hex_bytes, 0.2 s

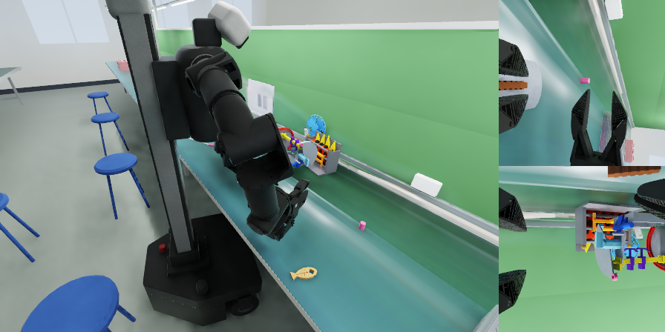R 220 520 711, 61 -4 79, -1 -100 -4, 45. L 107 579 806, 81 26 -52, -54 0 -84, 20. Camera 647, 0 51 86, 100 0 0

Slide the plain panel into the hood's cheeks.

8008008008008008008337817FB8428068037FEB60
